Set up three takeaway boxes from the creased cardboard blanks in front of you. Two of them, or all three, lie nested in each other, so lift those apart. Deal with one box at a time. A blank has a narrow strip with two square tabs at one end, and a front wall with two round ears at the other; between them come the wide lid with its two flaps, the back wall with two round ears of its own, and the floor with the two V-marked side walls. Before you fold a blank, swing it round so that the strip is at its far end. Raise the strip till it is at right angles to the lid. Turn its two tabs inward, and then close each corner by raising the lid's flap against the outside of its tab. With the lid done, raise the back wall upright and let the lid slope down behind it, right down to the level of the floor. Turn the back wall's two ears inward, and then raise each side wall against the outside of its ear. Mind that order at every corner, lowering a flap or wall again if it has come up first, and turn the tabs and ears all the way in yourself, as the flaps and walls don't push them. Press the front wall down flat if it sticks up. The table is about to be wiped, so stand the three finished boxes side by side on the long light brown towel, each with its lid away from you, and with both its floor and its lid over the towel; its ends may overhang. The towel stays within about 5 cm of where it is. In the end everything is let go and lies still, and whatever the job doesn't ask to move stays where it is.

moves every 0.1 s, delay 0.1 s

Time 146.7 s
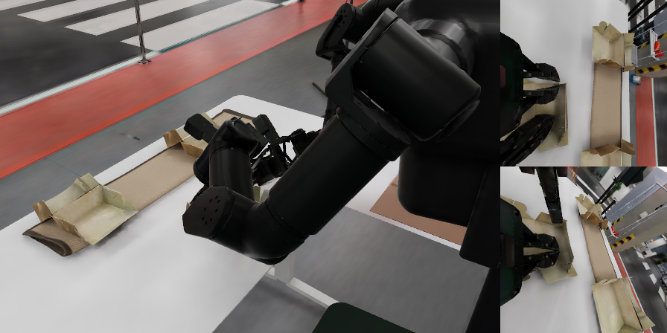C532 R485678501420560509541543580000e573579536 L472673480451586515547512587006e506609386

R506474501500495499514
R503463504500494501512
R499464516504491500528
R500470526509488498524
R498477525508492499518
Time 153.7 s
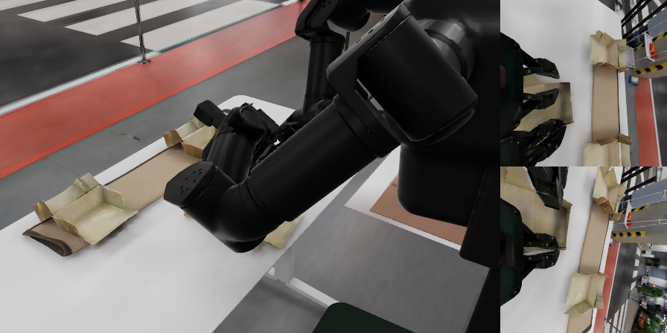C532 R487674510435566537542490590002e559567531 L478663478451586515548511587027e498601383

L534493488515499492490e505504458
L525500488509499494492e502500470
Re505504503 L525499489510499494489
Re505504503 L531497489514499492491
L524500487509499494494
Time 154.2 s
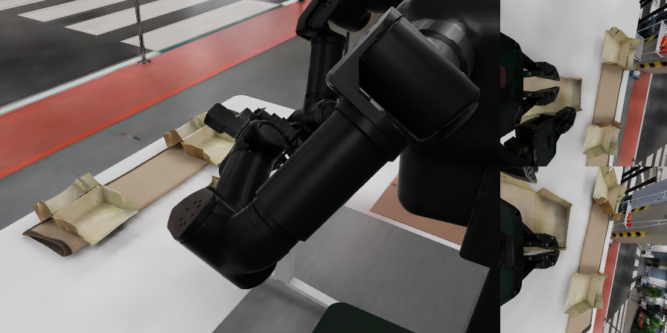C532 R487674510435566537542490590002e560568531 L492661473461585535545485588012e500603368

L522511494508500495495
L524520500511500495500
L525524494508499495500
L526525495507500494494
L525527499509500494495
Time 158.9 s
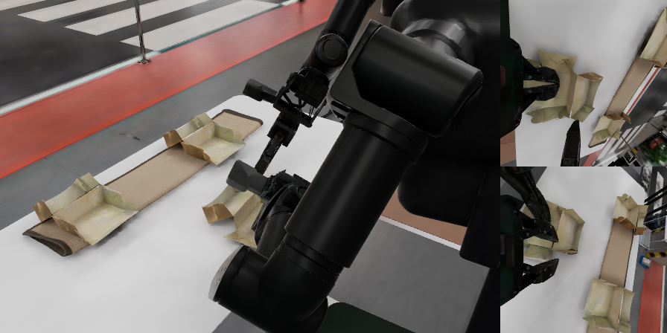C532 R508662502454589500524512596044e583548548 L508678472472578556541457581000e513608353

R508503497498499502500 L501503498
R504502499 L501503498
L501503498
L501503498
L501503498
L501503498
L501503498
L501503498
L501503498
L501503498
L501503498
L501503498
L501503498
R508506496499498507500 L501503498
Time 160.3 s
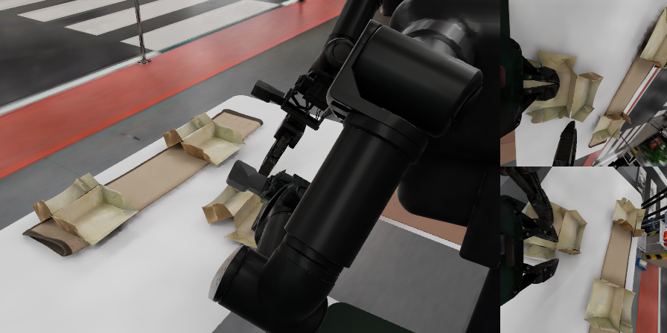C532 R510663501452587498522514596044e588551550 L508678472472578556541457581000e513608353

R516511493499495513500 L501503498
R523527494498497507500 L501503498
R513533497 L501503498
R504523499 L501503498
R502512497 L501503498
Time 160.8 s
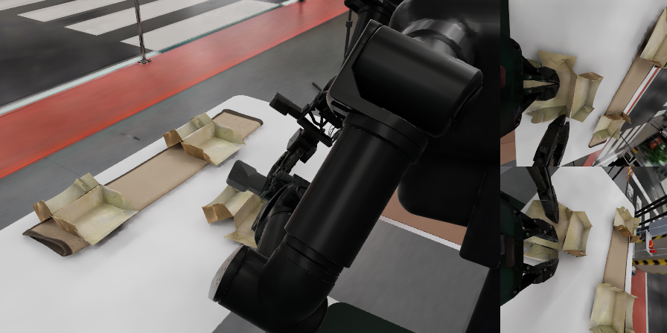C532 R515672498441581495516518597044e591558550 L508678472472578556541457581000e513608353

R499507494 L501503498
R499508491 L501503498
R501507488501503500489 L501503498
R501506487501506500489 L501503498
R501504486499507500488 L501503498
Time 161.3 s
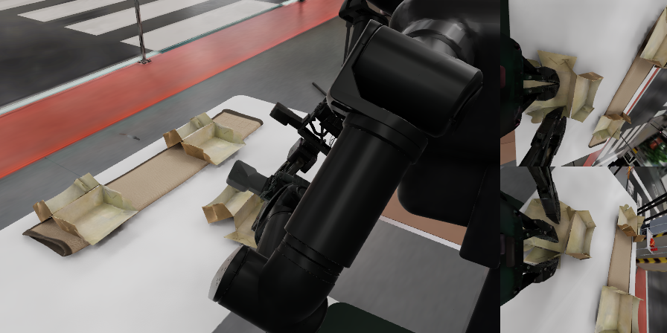C532 R514675495441581498519517597040e588563548 L508678472472578556541457581000e513608353

R500503487499506500493 L501503498
R504495497494507501513 L501503498
R507488504488507503515 L501503498
R506490515488508504532 L501503498
R503494517490509504525 L501503498
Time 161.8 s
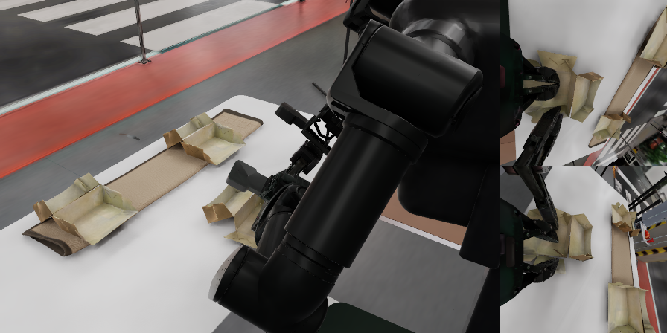C532 R515672493437578495531531590050e593566548 L508678472472578556541457581000e513608353

R503496516491509504536 L501503498
R503497515490509504526 L501503498
R501512510494507502520 L501503498
R498527505499506500510 L501503498
R499522498 L501503498
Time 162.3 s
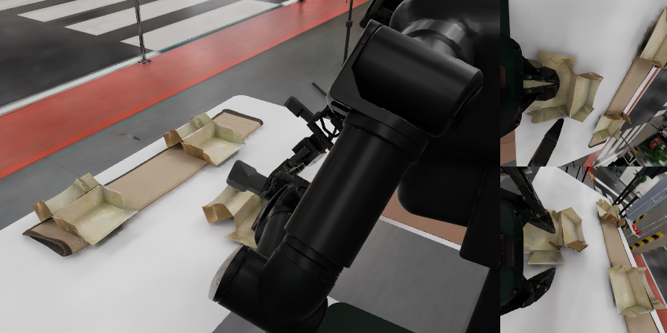C532 R515675499433574495541543581088e600568549 L508678472472578556541457581000e513608353

R502510495500500499496 L501503498
R501501495500500500481 L501503498
R500498493501500500482 L501503498
R501493493501500499477 L501503498
R501488495502500499486 L501503498
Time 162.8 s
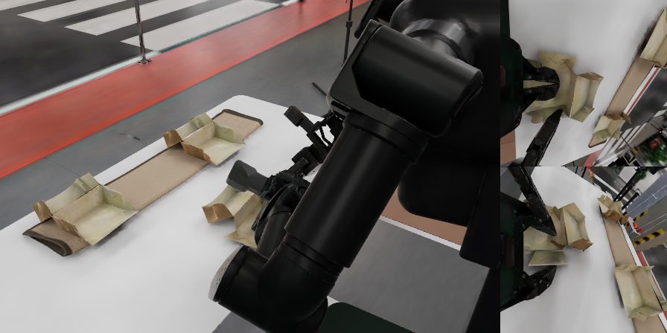C532 R516677496433575496542542581073e597572548 L508678472472578556541457581000e513608353

R499486494504500499480 L501503498
R499487494505500498485 L501503498
R498491490507499497476 L501503498
R497494490508499496483 L501503498
R497501494508500499486 L501503498
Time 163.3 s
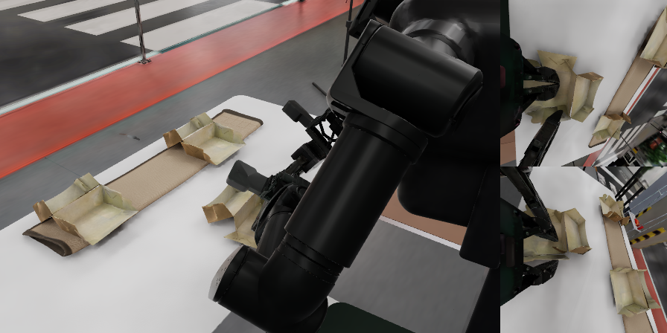C532 R516672493438578505545530584041e592572547 L508678472472578556541457581000e513608353

R496505500508501503493 L501503498
R501511503508501503500 L501503498
R503511503506501501500 L501503498
R503509503505501499492 L501503498
R502506504506500497492 L501503498
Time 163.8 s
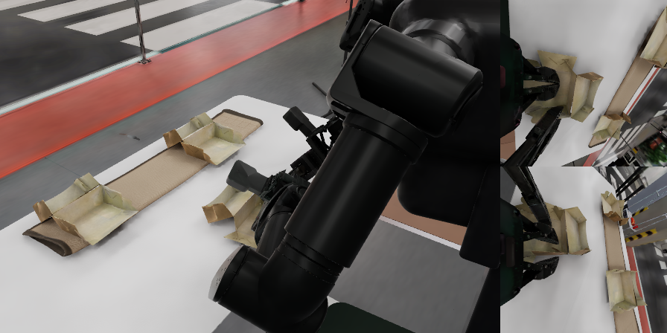C532 R515674493435575514545522586034e587576544 L508678472472578556541457581000e513608353

R503504505505499498468 L501503498
R503502507504500499471 L501503498
R503502507502500499481 L501503498
R500501502 L501503498
L501503498
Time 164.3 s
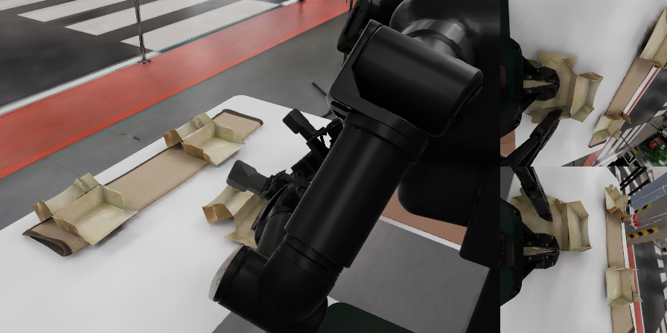C532 R516675496437576518545516588002e585577543 L508678473472578556541457581000e512608353

L501503498
L501503498
L501503498
L501503498
L501503498
L501503498
L501503498
L501503498
L501503498
L501503498
L501503498
L504485499495504502514
L507466500491508505514
L493456500493503508528
L476457496494496511521
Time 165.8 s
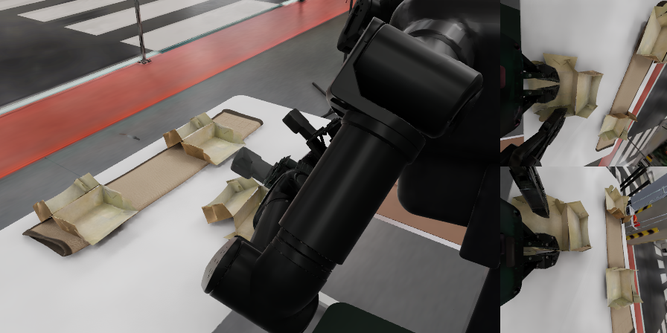C532 R516675495437576518545517588002e585576543 L510672470471582549546468583012e510607355

L468472497494495510523
L465481504495497509515
L472489504496498506509
L473494506496499505509
L467498507495500506507
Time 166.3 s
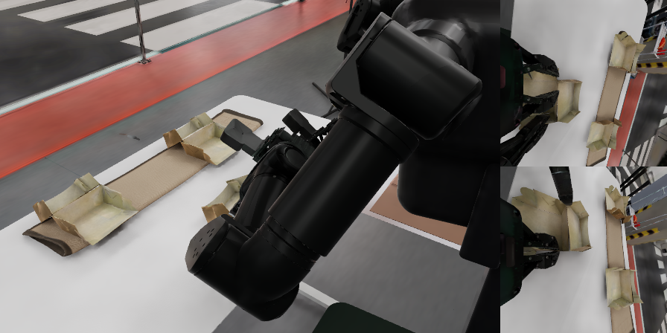C532 R516675495437576518545516588002e585576543 L495664468456583536545486588039e504605361

L468497507496500506505
L475505507498500503500e498501508
L480514507e502503505
L486511499
L492502494
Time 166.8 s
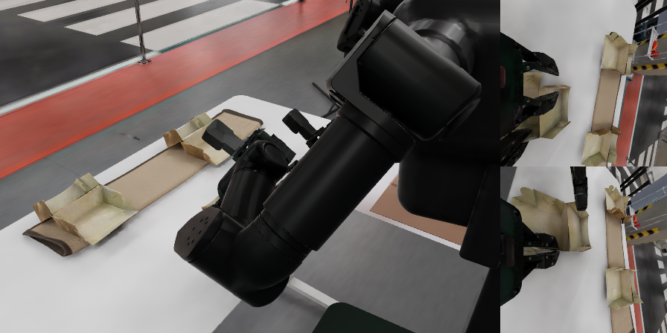C532 R516675495437576518545516588002e585576543 L484667470453582532546492589044e502605364

L494498492
L495497492
L497497496
L500497500
L505495507
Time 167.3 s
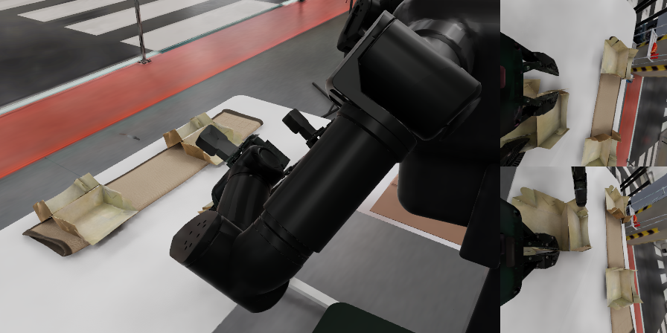C532 R516675495437576518545516588002e585576543 L481668467452582532545492589044e502603361

L508493513
L515491510502505500500
L516491502503509499500
L514492496503509499500
L507495498501505500500
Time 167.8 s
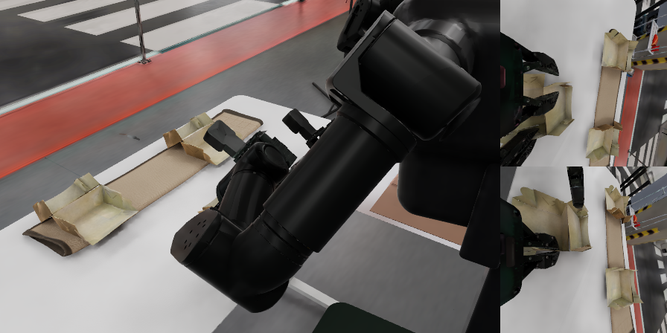C532 R516675495437576518545516588002e585576543 L486666469456582537551490585044e502603361

L507496499501505500500
L508495500502505499500
L507494498502505500500
L507494499501505500500
L507494499501505500500
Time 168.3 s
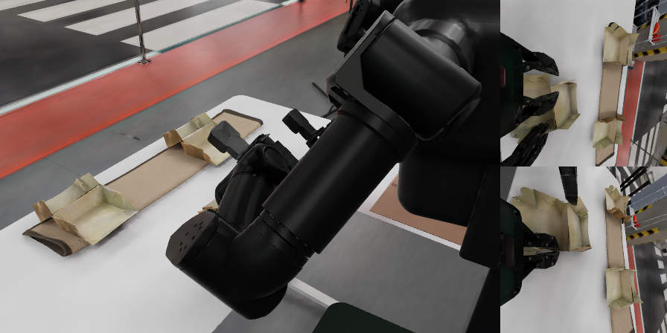C532 R516675495437576518545516588002e585576543 L490665467460582542558488580044e501600357

L507494500502504499500
L505495500502503500500
L503496501
L502497501
L501498501
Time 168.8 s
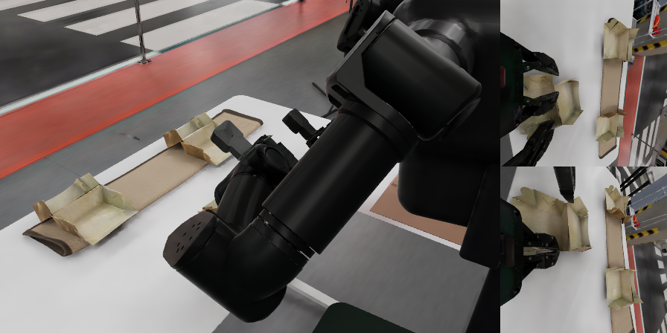C532 R516675495437576518545516588002e585576543 L492664467462581545562486577044e500599355

L501498501
L501498501
L500498501
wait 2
L494502505496496502500
L488504508492493503500
L491503512494494502500
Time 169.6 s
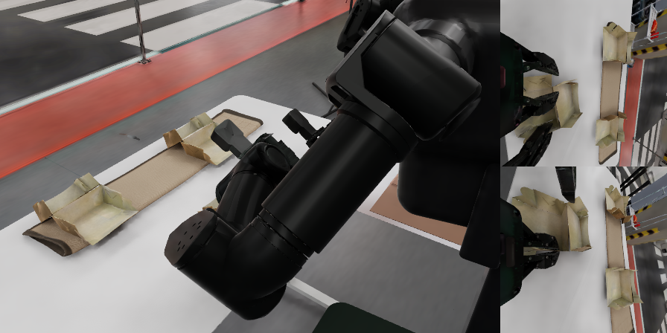C532 R516675495437576518545516588002e585576543 L491664467459582540559491580044e501600357

L490503510495495503490
L492504507496496502490
L494503507497497501492
L494502505496497501500
L495502506496497502500
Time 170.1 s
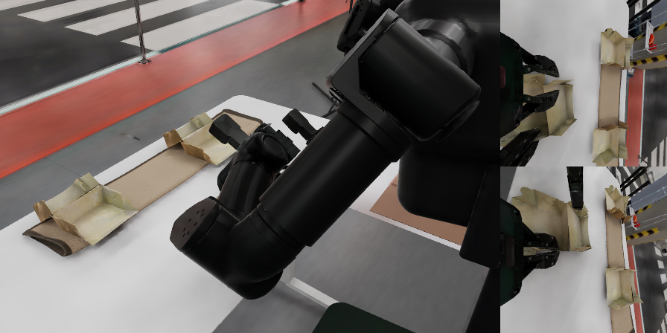C532 R516675495437576518545516588002e585576543 L486666471453583528553501585035e501604368

L495501506497497502500
L498500503499498501482
L499499502500499500482
L500498501500500500470
L501498501500500500478
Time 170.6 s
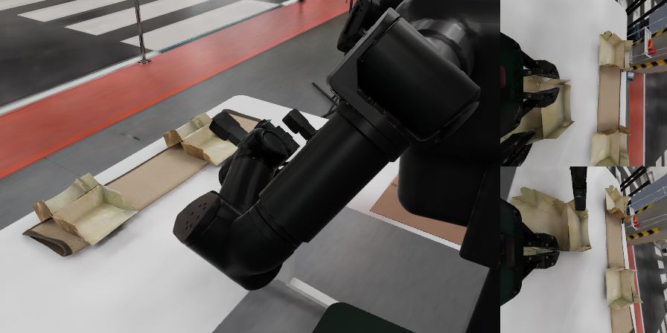C532 R516675495437576518545516588002e585576543 L485666472451583525550504586013e501605372

L502498501500500500487
L500499501
Le496497502
hold
hold
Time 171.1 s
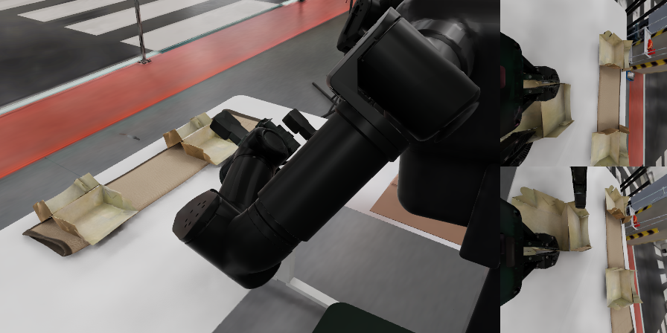C532 R516675495437576518545516588002e585576543 L485666472451583525550504586001e500604372

hold
hold
L500500500500500500525
L500500500500500500525
L500500500500500500521
L500500500500500500509
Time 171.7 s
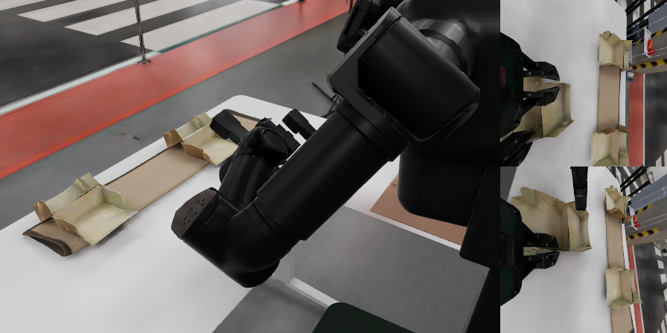C532 R516675495437576518545516588002e585576543 L485666472451583525550504586023e500604372

hold
hold
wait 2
L510491494500500500510
L520482489500500500510
L521490490504505497512
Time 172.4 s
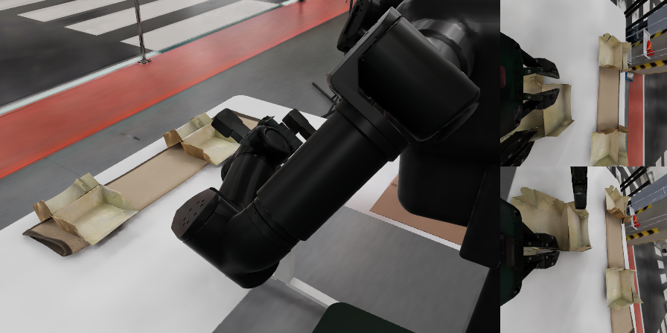C532 R516675495437576518545516588002e585576543 L487663471450583524550505587030e500603371

L516503492508510495508
L510509487507511495509
L511508488507511496506
L510508489508511496508
L511509488507512495505
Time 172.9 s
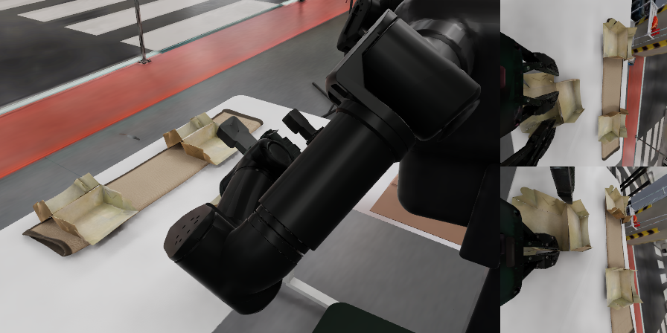C532 R516675495437576518545516588002e585576543 L495663468463582544564488576043e500599357

L505518491503507498500
L500526496
L504522500
L505512501
L507506505500500499496
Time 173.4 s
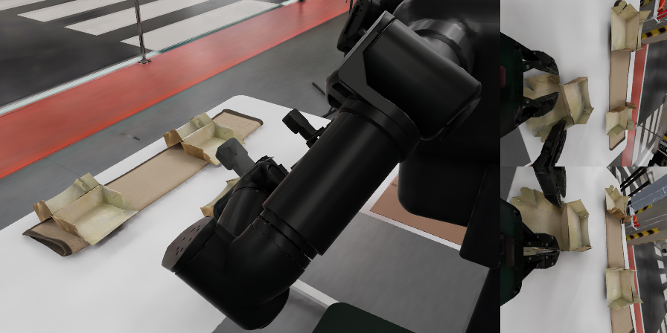C532 R516675495437576518545516588002e585576543 L497672465469581550570483570047e501598351

L510508506
L512507508500497500487
L513507508500494500488
L514505508500493499488
L511504506500493499493
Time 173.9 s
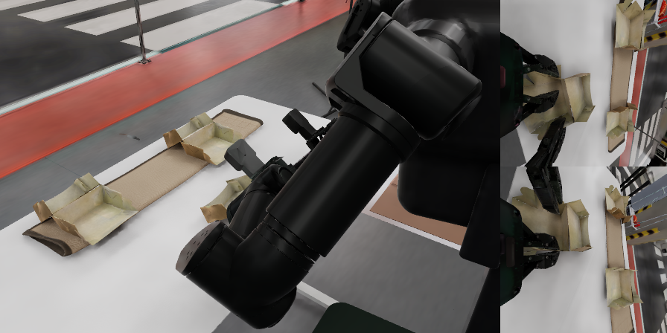C532 R516675495437576518545516588002e585576543 L501674468466581548565483574035e504602354

L505495499505493496513
L501488491510493492515
L493490486510492493532
L491495488509492494525
L492498490509492494537
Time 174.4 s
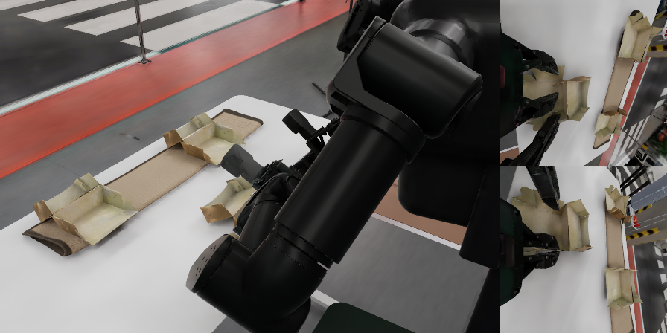C532 R516675495437576518545516588002e585576543 L500670466466577555552466579059e508602348

L490498489508492494526
L495513494504493496520
L497527499501494499510e517515504
L504523502e514514506
L505511501499499499496
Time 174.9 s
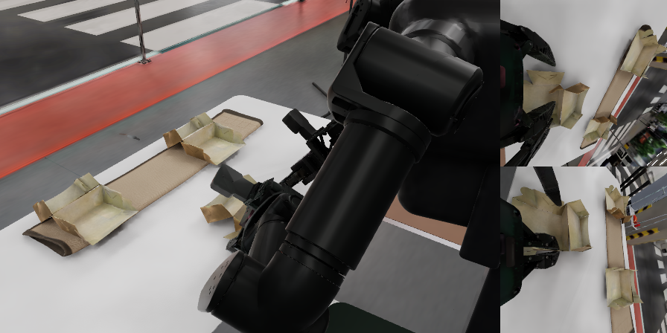C532 R516675495437576518545516588002e585576543 L498677464464574557541458581088e512603344

L505500504500500500481
L507497505500500500482
L507492505499500500477
L506488504499500501485
L506486506497501502480
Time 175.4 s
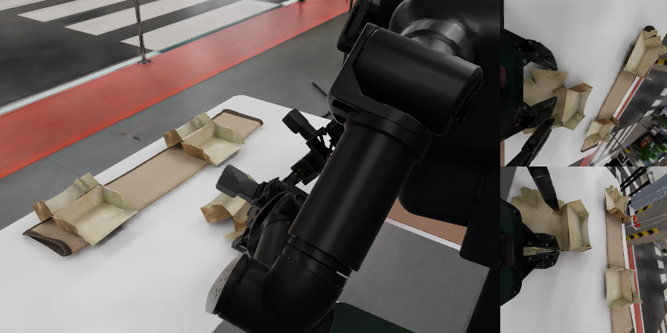C532 R516675495437576518545516588002e585576543 L500674465463575555540460582064e513606347

L507487507495501503485
L507489510494501504477
L508493510493501504483
L504500507495500507486
L498506503498499509493
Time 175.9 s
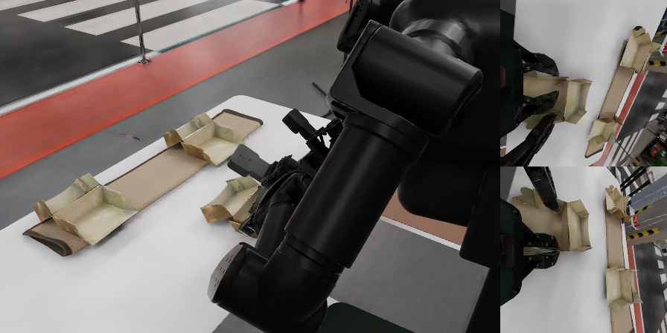C532 R516675495437576518545516588002e585576543 L502670468457577547543472586037e513608353

L500511498498499507500
L501510498498499505500
L501507498496499504491
L500506497494500503492
L500503497496501502468e505504502
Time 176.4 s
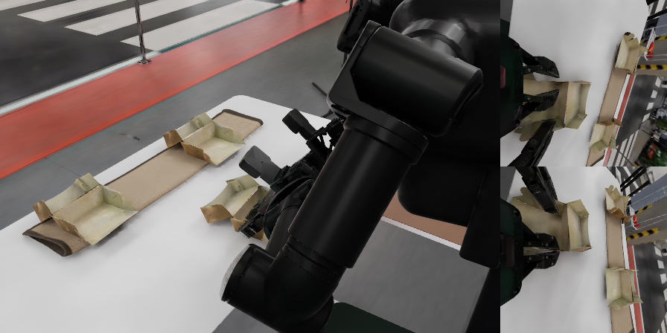C532 R516675495437576518545516588002e585576543 L501674467449576541544482588028e516611356

L497501496498500502471e506502498
L499501496499499501481
hold
hold
hold
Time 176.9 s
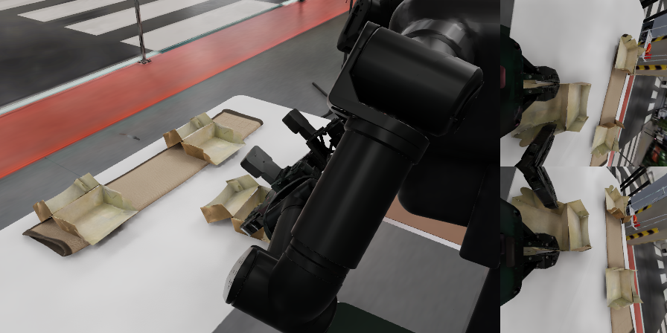C532 R516675495437576518545516588002e585576543 L500675466448575540544484588002e517612356

hold
L501501500
L501501502
L501501502500500500527
L501500501500501499527
L501500501500501499522
L499500500500500500509
hold
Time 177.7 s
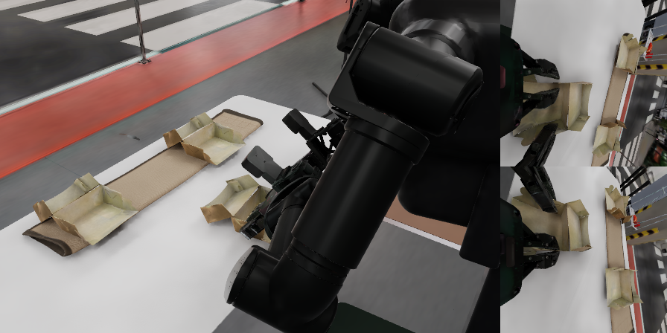C532 R516675495437576518545516588002e585576543 L501675466448576540545484588026e517612356

hold
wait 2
L505486497
L510472493
L511472493
L510473494e504499492
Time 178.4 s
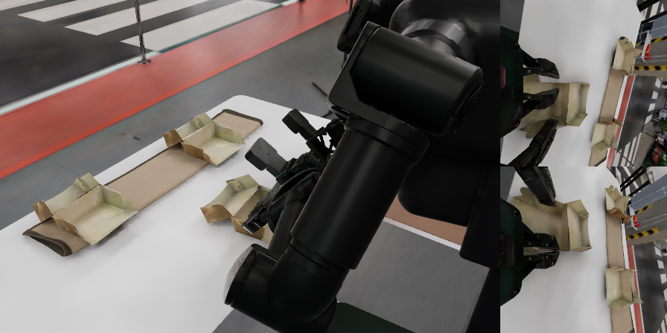C532 R516675495437576518545516588002e585576543 L503668464448576539544485588027e516611355

L510471493e506500493
L511468492
L511468492
R495494503 L498470491503501497513
R489487507 L484472491506501494513
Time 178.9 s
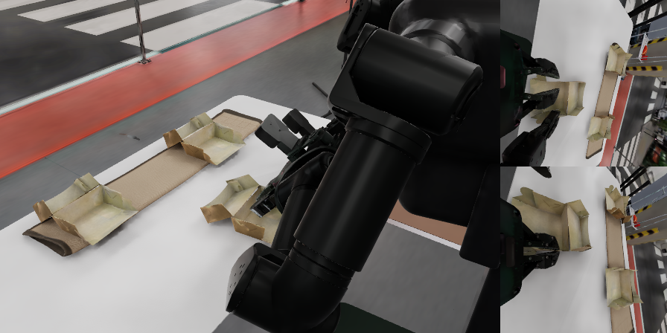C532 R516675496438576518545516588002e585575543 L508652460451577541545482587030e516609351

R487485507 L475477490505500495510e490481476
R478480508 L486487496503500498500e498492487
R473478510 L496497498
R470476512 L502501499
R468480512500501502499
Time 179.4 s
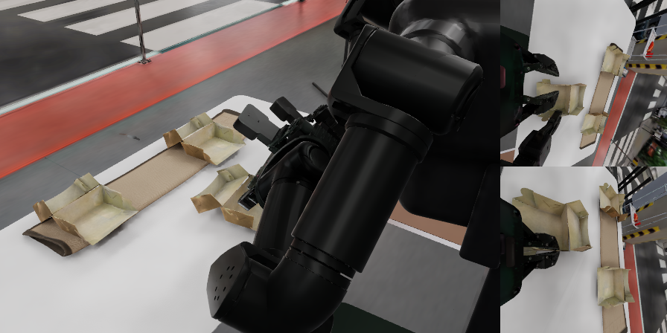C532 R509669501439577519546515588002e584569545 L502647458454577545544476587039e513604345

R466484513500502502499
R465485512500502503499
R465488513500503502499
R463491513500504501499
R462490513500504502499
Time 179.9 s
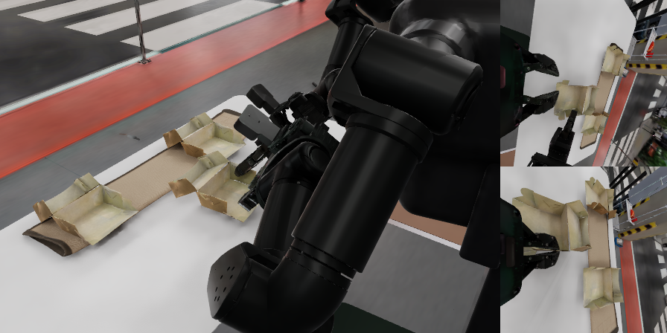C532 R493665509440577523551515585002e579564544 L502647458454577545544476587039e513604345

R462490513500503502499
R462491514500503502499
R462490514500504502499
R464493514500503502499
R463494515500502502499
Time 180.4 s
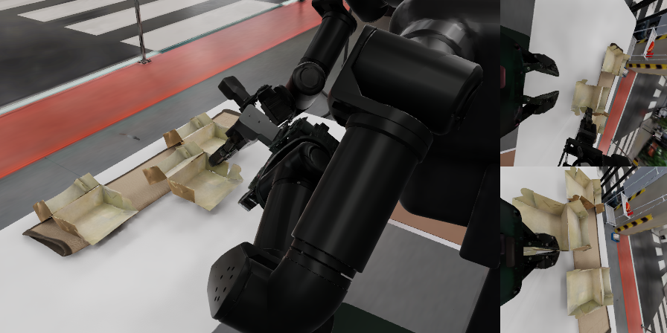C532 R478663515441577526556515581002e572563541 L502647458454577545544476587039e513604345

R465494515501503502499
R465496517
R468500516 Le505503500
R473502518 Le505503500
R480500511
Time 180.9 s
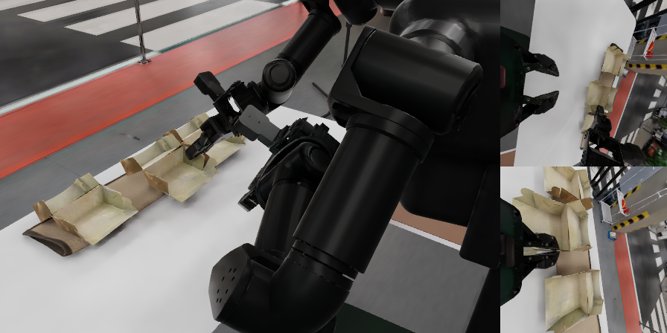C532 R463663524441576528558515580002e565563537 L502647458454577545544476587039e514605345

R484502508
R485504506
R487504506
R488502504
R490501503
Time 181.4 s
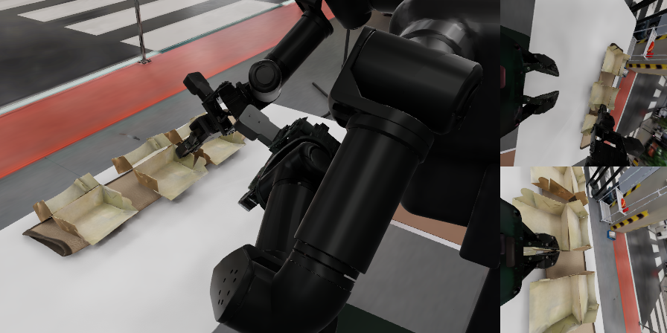C532 R456665529441576529559515580002e561565533 L502647458454577545544476587039e514605345

R491501502
R492501502
R492501502
R492501502
R494500500
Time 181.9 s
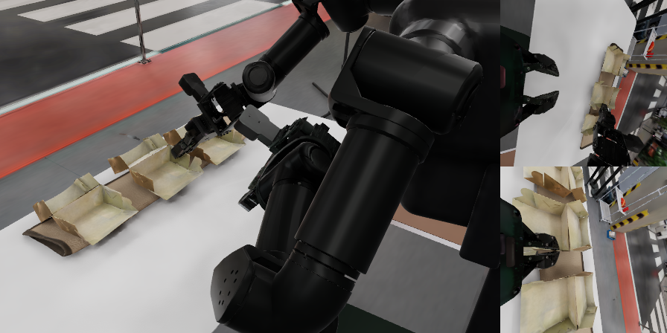C532 R454667531441576529559515580002e559566531 L502647458454577545544476587039e514605345

R496499498
R497498497
R497498498
R497498498
R497498498
R498498498
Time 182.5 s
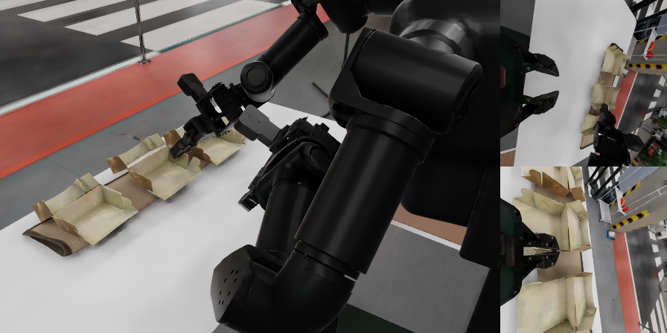C532 R453667532441576529559515580002e559566531 L502647458454577545544476587039e514605345

hold
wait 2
R498505501
R496510502
R498512502
R501511501
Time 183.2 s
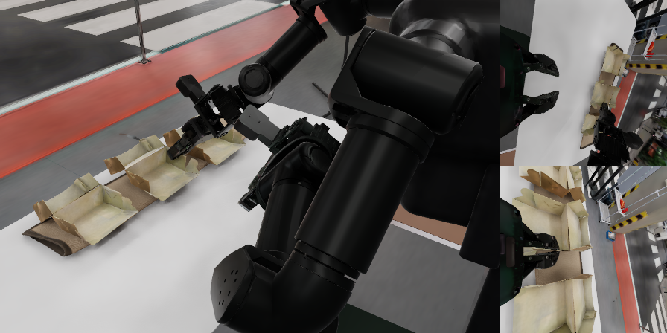C532 R451668531440575528558516580002e558568529 L502647458454577545544476587039e514605345

R502508501
R502504501
R501501501500500499527
R501501501500500499527
R500500501500500500522
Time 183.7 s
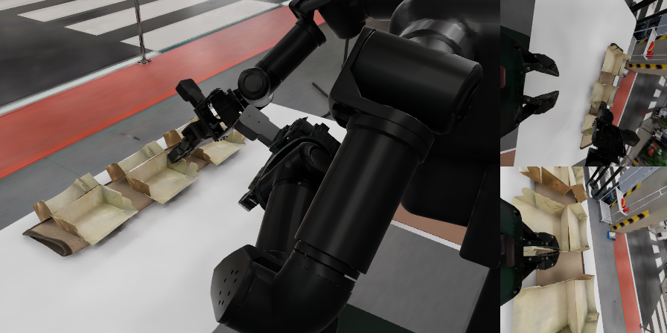C532 R451671531441576528558516580019e557569528 L502647458454577545544476587039e514605345

R501501501500500500509
hold
hold
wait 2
R507488497
R513476494
